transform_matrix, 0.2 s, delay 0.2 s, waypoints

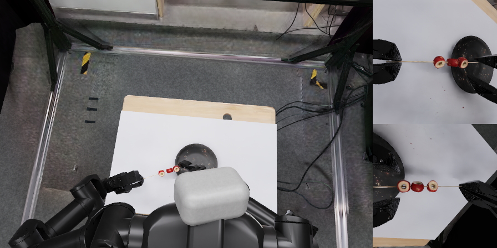R 270 81 90, 26 60 -75, 79 32 53, 46. L 218 258 65, 26 -47 -84, -92 -38 -8, 1. Camera 41 48 1509, 30 2 -95, 7 -100 1
right matrix: -0.559 0.787 0.261 0.270 0.731 0.319 0.603 0.081 0.392 0.528 -0.754 0.090; gripper: 0.046
left matrix: 0.279 -0.923 0.264 0.218 -0.800 -0.375 -0.467 0.258 0.531 -0.081 -0.844 0.065; gripper: 0.001

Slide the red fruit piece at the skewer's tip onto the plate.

right matrix: -0.557 0.791 0.254 0.272 0.733 0.324 0.599 0.089 0.391 0.520 -0.760 0.081; gripper: 0.045
left matrix: 0.286 -0.920 0.270 0.217 -0.798 -0.384 -0.464 0.258 0.530 -0.083 -0.844 0.065; gripper: 0.000
